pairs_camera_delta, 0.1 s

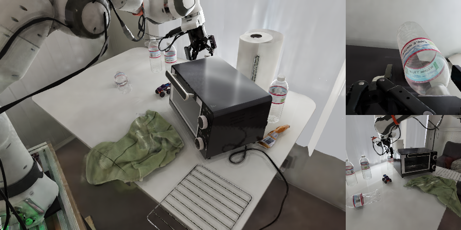R 141 -230 1006, 31 82 48, 84 -47 26, 82. Camera 608, -7 -78 -62

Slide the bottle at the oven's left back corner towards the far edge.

position x=+10 y=+7 z=+5 rotation rx=+0.5 ry=+2.0 rz=-0.9 grip=+1
